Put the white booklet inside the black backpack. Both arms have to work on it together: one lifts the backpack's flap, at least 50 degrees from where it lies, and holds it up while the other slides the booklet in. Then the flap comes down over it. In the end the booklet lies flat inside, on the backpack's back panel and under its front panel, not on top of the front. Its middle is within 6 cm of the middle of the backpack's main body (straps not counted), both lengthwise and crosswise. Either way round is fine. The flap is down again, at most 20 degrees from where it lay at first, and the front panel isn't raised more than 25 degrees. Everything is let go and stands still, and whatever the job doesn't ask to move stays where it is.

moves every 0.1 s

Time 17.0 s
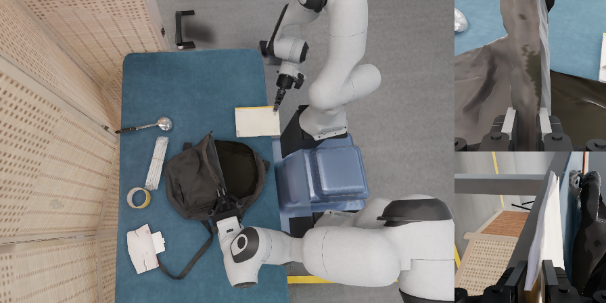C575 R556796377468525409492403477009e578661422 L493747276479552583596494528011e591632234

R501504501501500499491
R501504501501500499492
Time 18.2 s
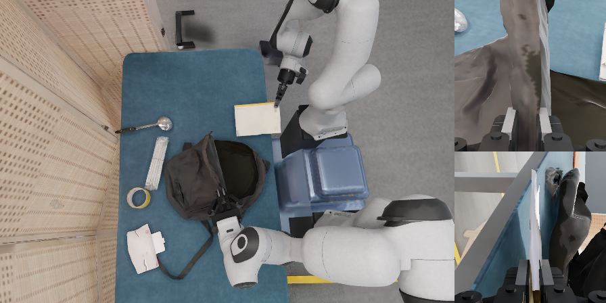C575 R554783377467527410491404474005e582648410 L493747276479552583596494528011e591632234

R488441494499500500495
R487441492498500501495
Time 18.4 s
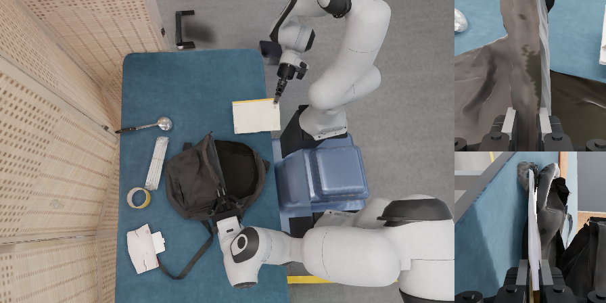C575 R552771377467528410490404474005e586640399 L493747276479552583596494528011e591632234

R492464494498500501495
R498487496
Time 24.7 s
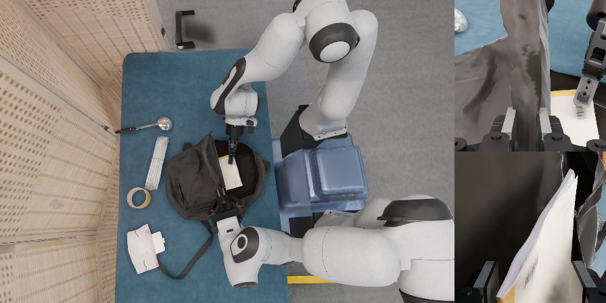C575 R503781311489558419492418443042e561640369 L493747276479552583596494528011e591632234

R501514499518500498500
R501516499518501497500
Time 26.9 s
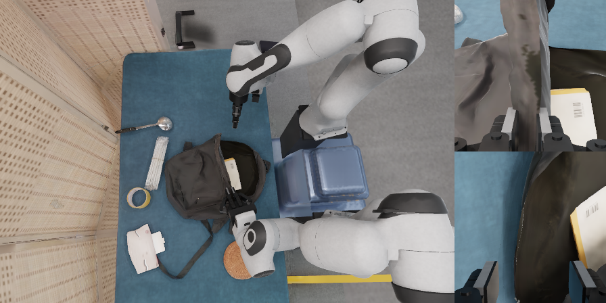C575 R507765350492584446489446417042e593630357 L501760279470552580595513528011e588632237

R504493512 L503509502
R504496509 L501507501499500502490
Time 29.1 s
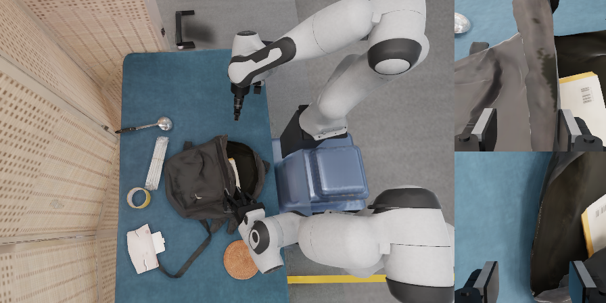C575 R509762356493585447488447416042e596630357 L503765280463550579592534521041e586633239

L515508507492513508509
L517509506491514506500
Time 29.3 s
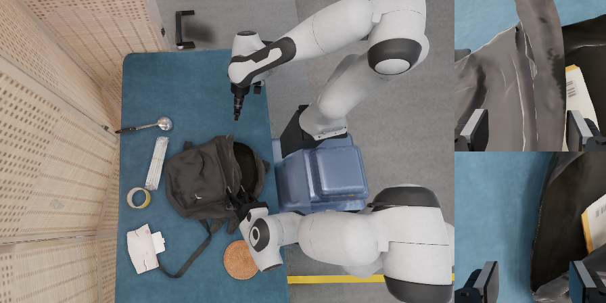C575 R509762356493585447488447416042e596630357 L506766281469552579591540509046e586633239

L516509506490513506500
L516510506489513506500
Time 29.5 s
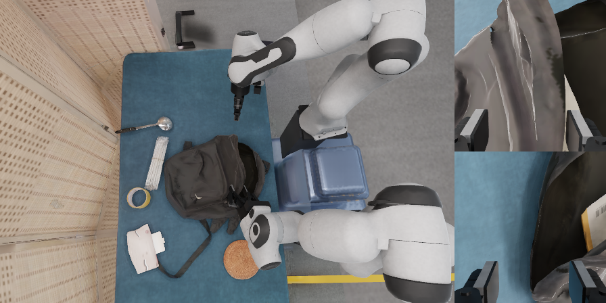C575 R509762356493585447488447416042e596630357 L510769282474557578589545497046e586633240

L515511506488512505500
L513512505487512505500
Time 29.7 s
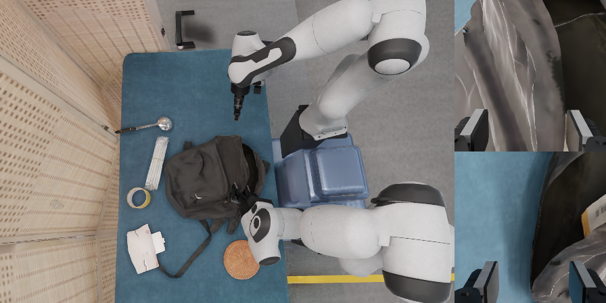C575 R509762356493585447488447416042e596630357 L512771284479563575586548484046e587633241

L512513505486511505500
L511514505485510504500
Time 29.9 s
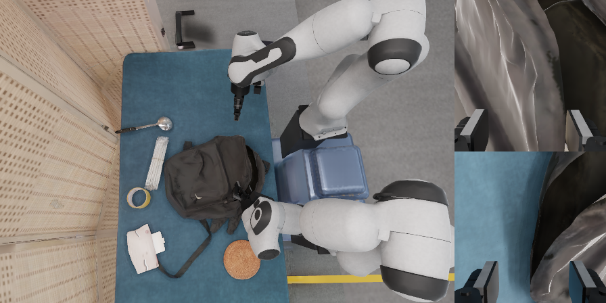C575 R509762356493585447488447416042e596630357 L515774285482570569583549472046e587633242

L510515504485509504500
L508516503484507505500
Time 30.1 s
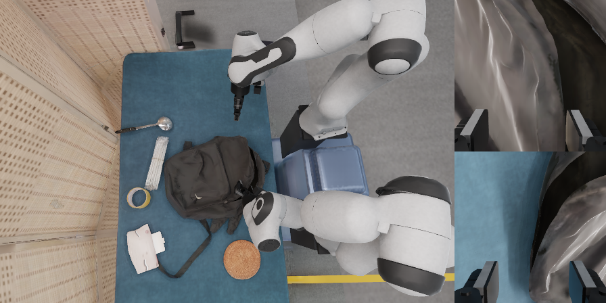C575 R509762356493585447488447416042e596630357 L517777285484576562579548461046e587633244

L506517503484506506500
L506511502487504505500
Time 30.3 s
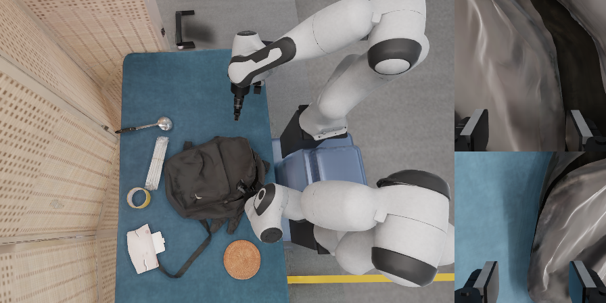C575 R509762356493585447488447416042e596630357 L518781286483582554575546452046e587633247

L507505499491502504500
L505488488496501503500
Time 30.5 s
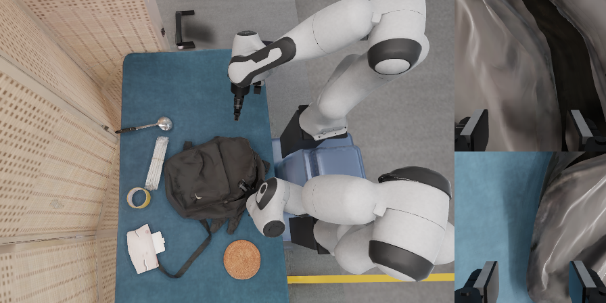C575 R509762356493585447488447416042e596630357 L519781285482585550573546449046e588633247

L507475482
L503459476
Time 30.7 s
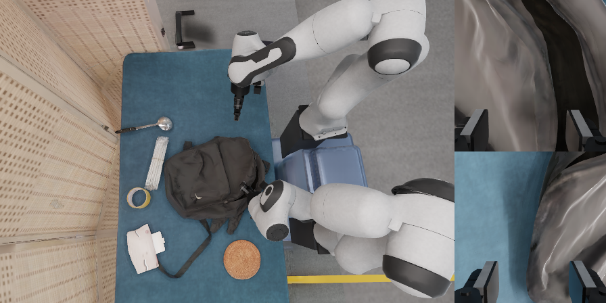C575 R509762356493585447488447416042e596630357 L520775281481585550572546449046e594631239

L501453472
L498450473
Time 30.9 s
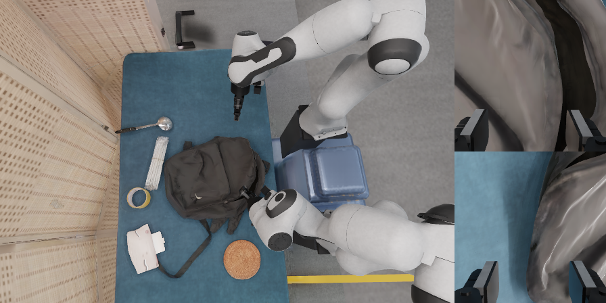C575 R509762356493585447488447416042e596630357 L519765276481584551572547449046e606631228

L498450472e570507472
L499469482e546505491
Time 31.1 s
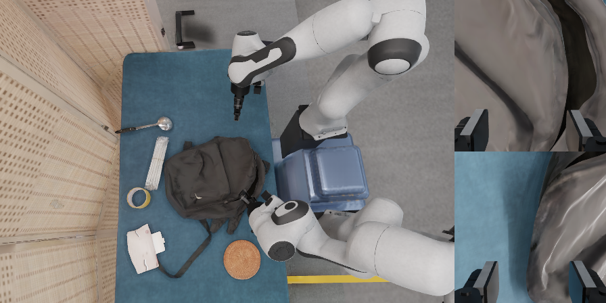C575 R509762356493585447488447416042e596630357 L519756271481584551572547449046e617632223

L501489492
L502506504
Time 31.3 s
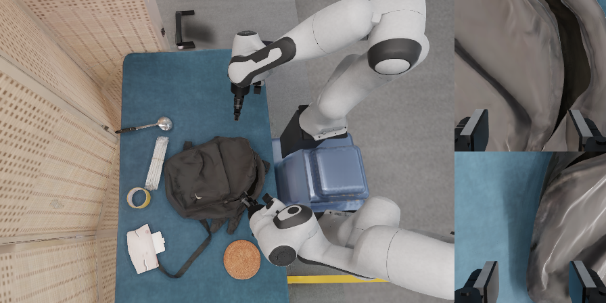C575 R509762356493585447488447416042e596630357 L519755270482585550573546449046e621632223

L498502502
L498497499
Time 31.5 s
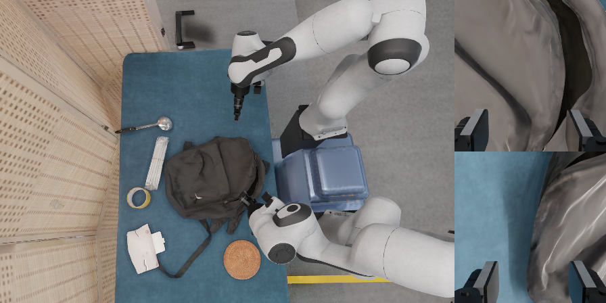C575 R509762356493585447488447416042e596630357 L519755271482585550573546449046e620632223

hold
hold
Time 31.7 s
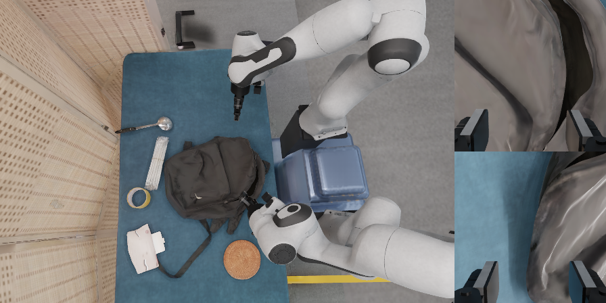C575 R509762356493585447488447416042e596630357 L519755271482585550573546449046e620632223

hold
hold
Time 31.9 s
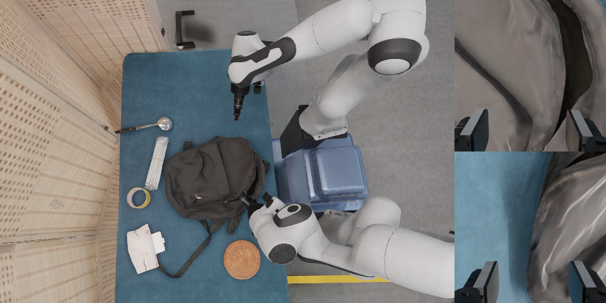C575 R509762356493585447488447416042e596630357 L519755271482585550573546449046e620632223

hold
hold
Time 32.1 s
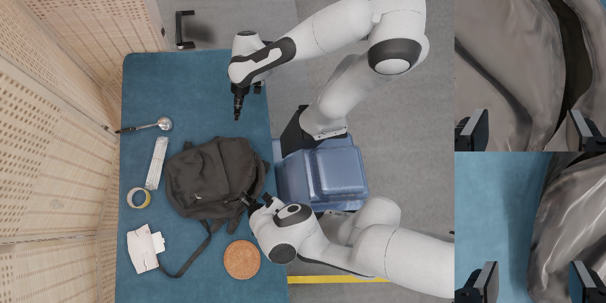C575 R509762356493585447488447416042e596630357 L519755271482585550573546449046e620632223

hold
hold
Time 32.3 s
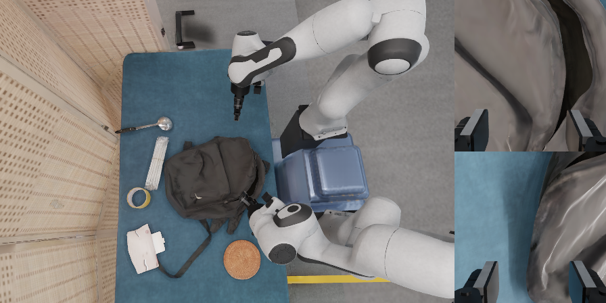C575 R509762356493585447488447416042e596630357 L519755270482585550573546449046e620632223

hold
hold
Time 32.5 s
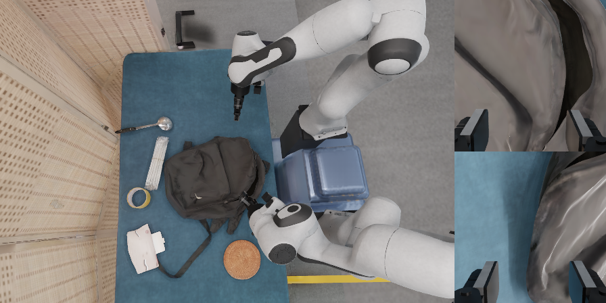C575 R509762356493585447488447416042e596630357 L519755270482585550573546449046e620632223

hold
hold
